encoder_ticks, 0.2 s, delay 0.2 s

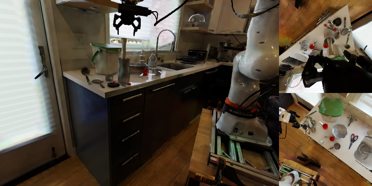R joints 11 -1 0 -103 -26 116 68, 630 33 300, 30 -33 -89, 76 66 1, 84. Camera 139 747 270, 44 -83 -35, -87 -49 6
2169,2035,2050,877,1755,3366,2824,84

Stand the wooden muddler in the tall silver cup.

2171,2045,2053,904,1765,3335,2820,84
